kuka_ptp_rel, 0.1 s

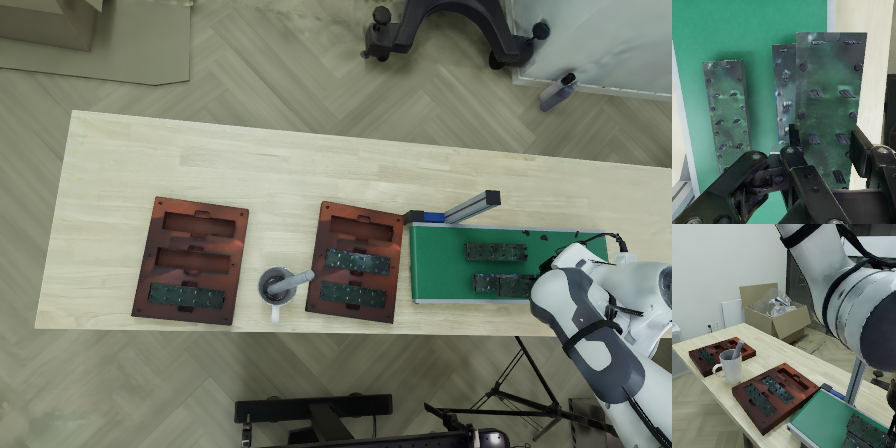R joints -35 26 -5 -116 1 148 -125, 479 -400 179, 4 -8 -100, -100 9 -5, 40. Camera 454 204 1004, 20 -18 -96, -3 -98 18

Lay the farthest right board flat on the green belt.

PTP_REL {A1 -0.90, A2 1.70, A3 0.05, A4 2.71, A5 0.35, A6 -0.78, A7 -1.20}
GRIP(0.0)
